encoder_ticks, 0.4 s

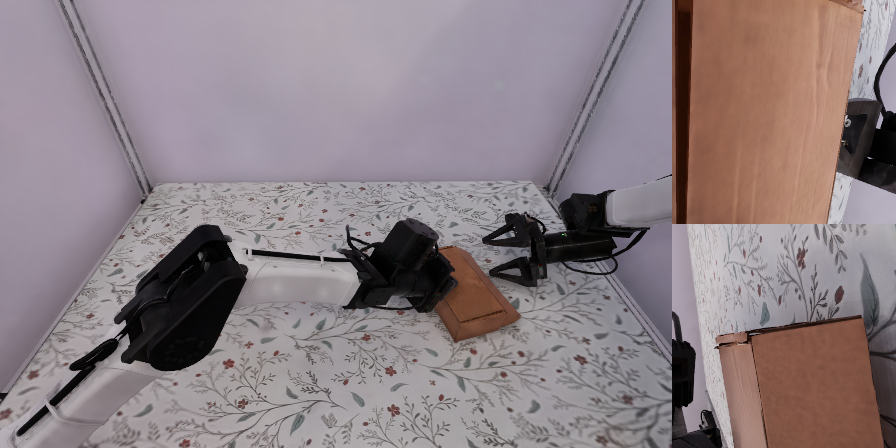R joints -7 129 80 -37 -68 4, 420 -290 63, 15 92 -37, -2 -37 -93, 94. L joints -58 150 116 3 4 -89, 360 -197 59, 41 -77 -50, 24 -44 87, 0. Camera -91 8 578, 77 2 -64, 2 -100 -2
1970,3512,2963,1627,1272,2090,94,1391,3755,3373,2086,2088,1034,0

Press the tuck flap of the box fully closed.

1975,3527,2952,1642,1251,2103,95,1391,3759,3374,2064,2089,1033,0
